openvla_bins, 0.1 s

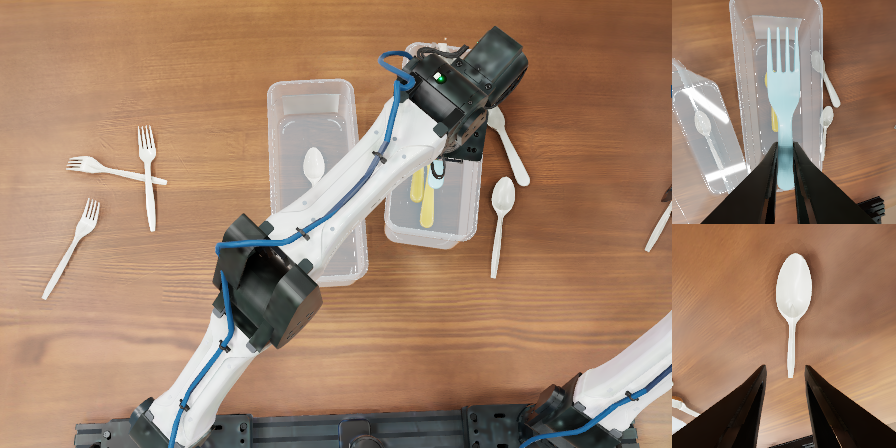R 528 -33 902, -4 32 95, 82 55 -15, 38. L 144 -113 804, 14 1 99, 98 15 -14, 14. Camera 899, 3 -30 -95

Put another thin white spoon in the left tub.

128 129 131 128 128 127 105 128 128 128 128 128 128 0
